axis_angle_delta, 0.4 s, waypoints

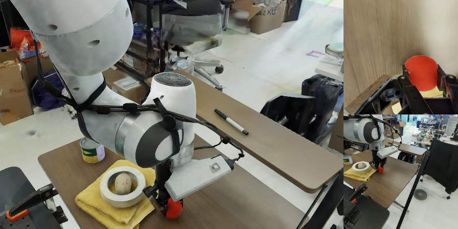R 569 -15 28, 0 0 -100, -100 8 0, 40. Camera 252 -408 638, 52 64 -56, 78 -63 0

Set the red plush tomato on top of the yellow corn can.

position: -0.1 0.1 2.1; rotation: -0.37 -0.56 -0.74 0.3; gripper: 0.0
